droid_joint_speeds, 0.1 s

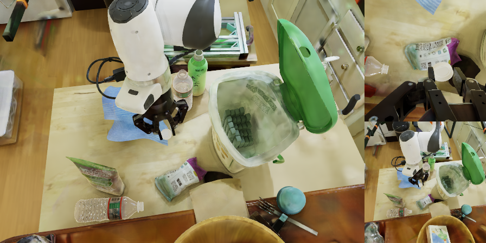R joints -19 3 7 -119 13 133 -38, 601 -90 205, 22 12 -97, -32 95 4, 28. Camera 881 -47 822, -45 0 -89, 1 100 -1

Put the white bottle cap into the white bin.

[0.08, -0.06, 0.05, 0.07, 0.06, -0.23, -0.33, 0.99]
